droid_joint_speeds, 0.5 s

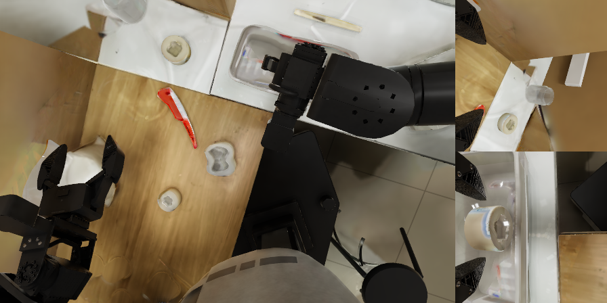R joints -56 -57 90 -124 45 23 80, 360 -210 49, 18 -14 -97, 63 78 1, 83. L joints 24 23 19 -158 62 73 32, 367 221 197, 79 -13 -60, -17 -99 -1, 92. Camera 281 -103 700, -6 15 -99, -35 -93 -12

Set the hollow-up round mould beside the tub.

[0.16, 0.31, 0.41, 0.05, 1.24, 0.53, 0.52, 0.10, 0.00, 0.00, 0.00, 0.00, 0.00, 0.00, 0.00, 0.00]
